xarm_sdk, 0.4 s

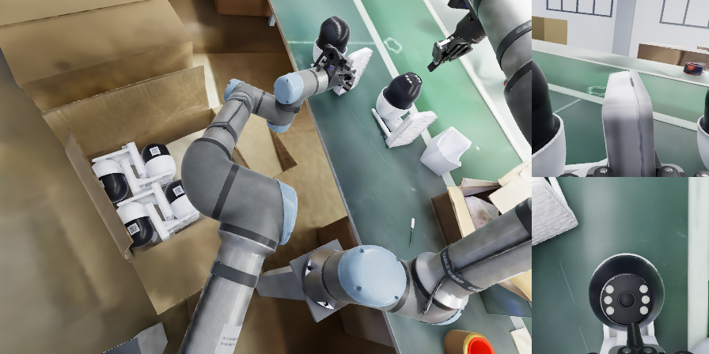R 413 -769 238, 0 1 -100, -18 -98 -1, 0. L 550 -627 104, 18 -96 -20, -97 -21 14, 25. Camera 123 54 727, 25 -36 -90, -41 -88 24
right.set_servo_cartesian([412.8, -769.3, 237.8, -179.6, 0.1, -10.6])
right.set_gripper_position(0)
left.set_servo_cartesian([549.7, -626.9, 104.1, 145.1, -76.2, -43.5])
left.set_gripper_position(246)

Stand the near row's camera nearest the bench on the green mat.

left.set_servo_cartesian([549.5, -625.3, 95.3, 141.8, -77.3, -40.9])
left.set_gripper_position(2)
